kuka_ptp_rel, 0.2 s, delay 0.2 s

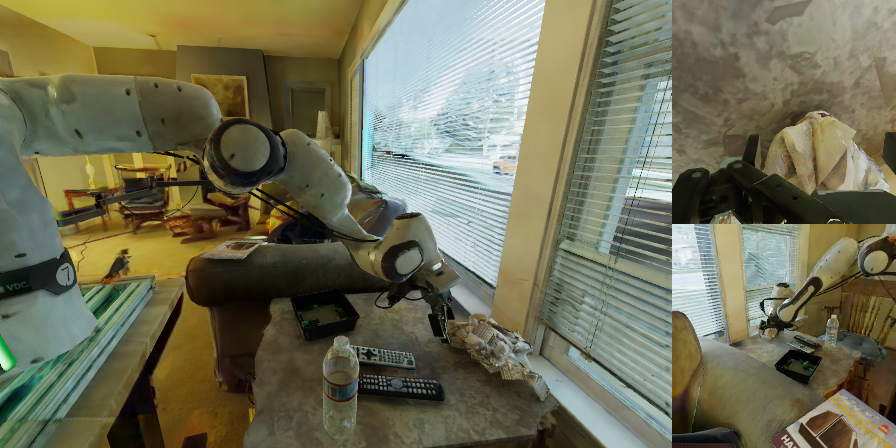R joints 14 86 -15 -53 4 158 56, 818 54 43, 37 -13 -92, 65 74 16, 88. Camera 362 -472 520, 24 93 -28, 97 -25 2

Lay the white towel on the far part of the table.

PTP_REL {A1 2.19, A2 -8.37, A3 -0.70, A4 -9.25, A5 -0.16, A6 0.66, A7 -0.11}
GRIP(88.3)
